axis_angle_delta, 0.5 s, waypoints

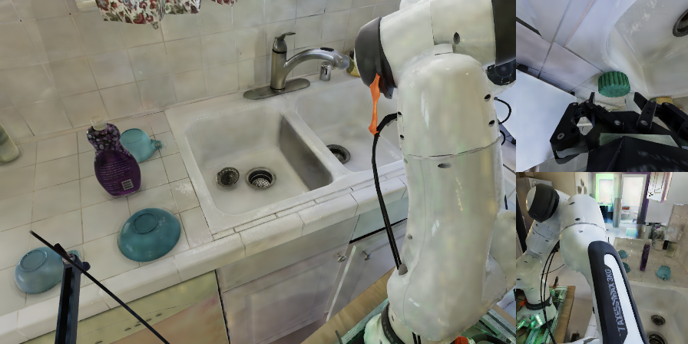R 342 -610 69, 39 -57 -72, 83 56 2, 88. Camera -20 378 659, 58 -41 -71, -58 -81 0

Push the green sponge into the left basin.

position: 1.2 -1.2 0.1; rotation: -0.83 0.45 0.34 1.2
